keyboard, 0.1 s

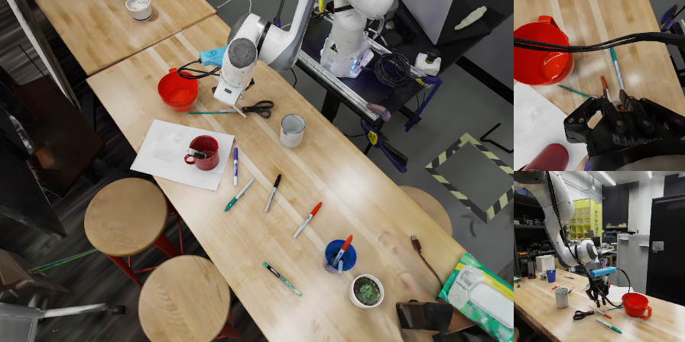R -87 895 753, -15 91 37, 93 1 36, 34. Camera 962, 0 89 46, 100 0 0

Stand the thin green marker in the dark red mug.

> d2 f5 w8 i2 q3 j1
